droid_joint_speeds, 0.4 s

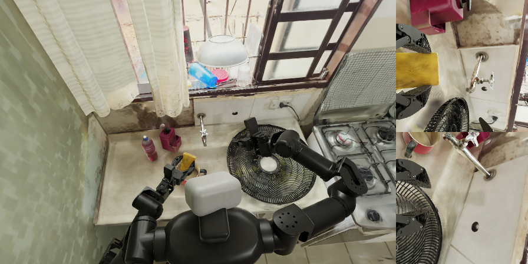R joints -75 -70 68 -120 -111 45 -35, 519 -195 192, 64 28 -71, 41 -91 0, 41. L joints 12 33 -15 -132 29 29 2, 462 75 106, 81 -53 -25, -54 -84 2, 63. Camera -116 37 1213, 56 -2 -83, -7 -100 -2

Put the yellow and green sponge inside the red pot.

[0.00, 0.00, 0.00, 0.00, 0.00, 0.00, 0.00, 0.54, 0.08, -0.04, -0.11, 0.34, -0.19, -0.40, -0.11, 0.37]
